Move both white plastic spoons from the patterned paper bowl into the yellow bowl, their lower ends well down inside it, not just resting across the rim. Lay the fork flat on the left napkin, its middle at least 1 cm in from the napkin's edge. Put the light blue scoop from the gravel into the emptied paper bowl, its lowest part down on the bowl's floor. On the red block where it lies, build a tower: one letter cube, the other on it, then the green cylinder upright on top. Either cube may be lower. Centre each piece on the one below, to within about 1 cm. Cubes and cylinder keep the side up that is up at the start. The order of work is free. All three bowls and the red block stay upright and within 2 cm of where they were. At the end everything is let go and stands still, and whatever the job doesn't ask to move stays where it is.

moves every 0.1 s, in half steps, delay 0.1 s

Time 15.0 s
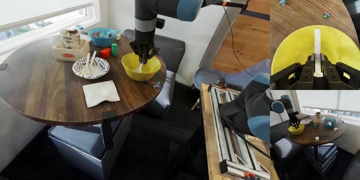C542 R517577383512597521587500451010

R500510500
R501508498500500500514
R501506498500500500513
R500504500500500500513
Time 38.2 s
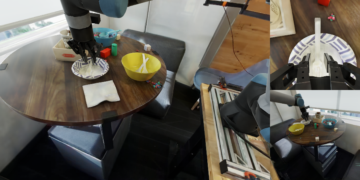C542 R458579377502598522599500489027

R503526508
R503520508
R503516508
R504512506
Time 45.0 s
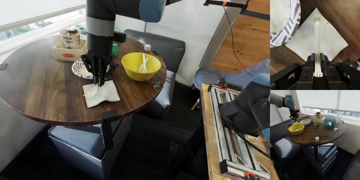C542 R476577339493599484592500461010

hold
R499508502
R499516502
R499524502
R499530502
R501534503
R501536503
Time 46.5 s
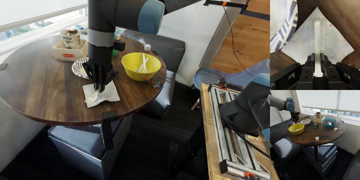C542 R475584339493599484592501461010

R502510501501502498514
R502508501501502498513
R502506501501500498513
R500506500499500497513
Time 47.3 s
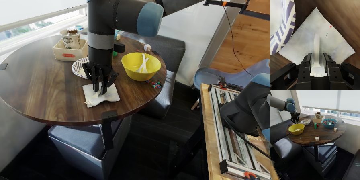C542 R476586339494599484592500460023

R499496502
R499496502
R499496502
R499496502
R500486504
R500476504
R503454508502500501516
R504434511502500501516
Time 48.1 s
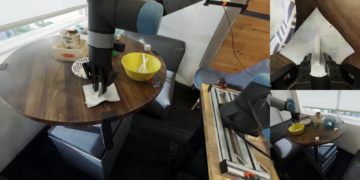C542 R476584340494598484592499460023

R503426513502500501516
R501422516502500501516
R500440513
R500458509
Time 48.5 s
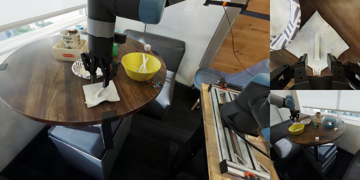C542 R476577341493599484592500460039

R502476505
R501486503
R501494503
hold
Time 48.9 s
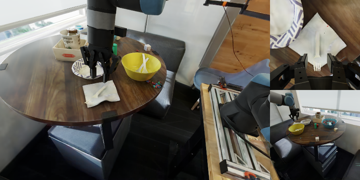C542 R476573342493599485592500460039

hold
R500504500
R501504498
R501504498
R501504498
R501504498
R501504498
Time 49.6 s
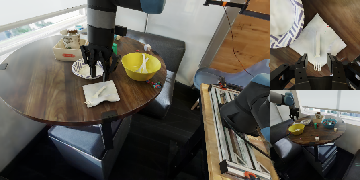C542 R476573342493599485592501460039

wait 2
R494500513499502497500
R473492554502512496500
R448482619504524496500
R423470696508540493500
R408462776512554490500
R428468736509546491500
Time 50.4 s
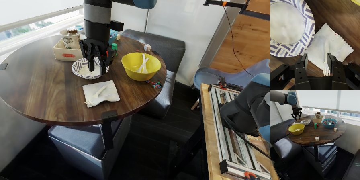C542 R469571357494599488587499451039

R434466787510556489500
R458474716508542493500
R469472770510552489500
R482478708508538493500
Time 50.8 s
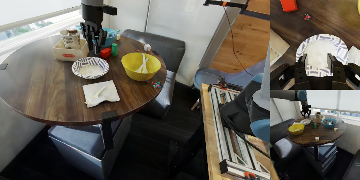C542 R462567387496600492575498434039

R497476764510550489500
R502482704508538493500
R520480753509548491500
R540482781510552489500
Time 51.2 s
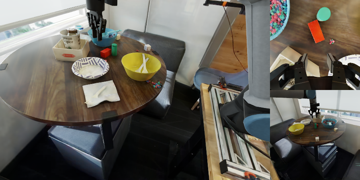C542 R461564415498600497562498421039

R538486731507542490500
R551488735507544490500
R557490709506540492500
R554492672505534494500
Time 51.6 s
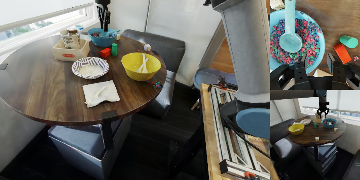C542 R466563444502600500546499411039

R541494621504524496500
R527496576504516497500
R515498541501508498500
R507500521
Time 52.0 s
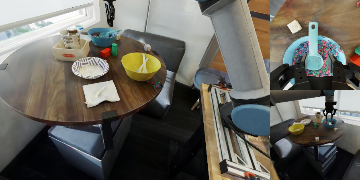C542 R470562458504600501537500407039

R505500512
R503500508
R502500505
hold
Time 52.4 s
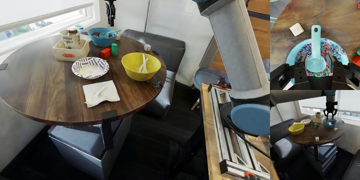C542 R471562459504600501536500407039

hold
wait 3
R501510498
R500520500
R500528500
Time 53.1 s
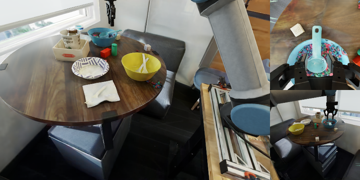C542 R471562460504600501536500407039

R500534500
R502538501
R502540501
R502542501
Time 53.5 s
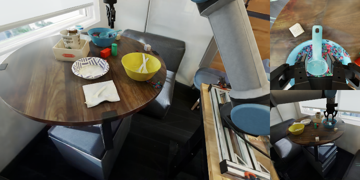C542 R471566460504600501536500407039

R502542501
R503540499
R503538499
R503534499
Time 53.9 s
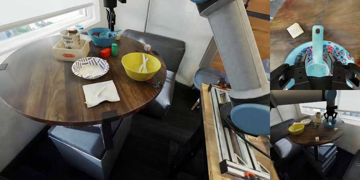C542 R471570460504600501536500407039

R503528499
R503522499
R503516499
R502512501
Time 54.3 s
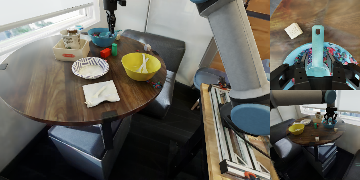C542 R471573460504600501536500407039

R502510501
R500508500500500500461
R500506500500500500461
R501504498500500500461
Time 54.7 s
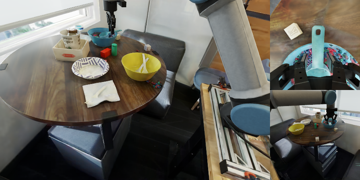C542 R471574460504600501536500407039

hold
R500500500500500500476
R501500498500500500480
R501500498500500500480
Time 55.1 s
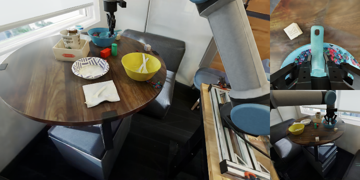C542 R471575460504600502536500407020

R501500498500500500480
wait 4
R501488498
R501478498
R501456498
R500434500
R514404489
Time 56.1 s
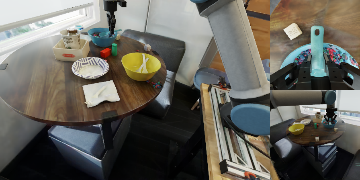C542 R471573460504600501536499407020

R529378478
R537382471
R540392469
R532420476
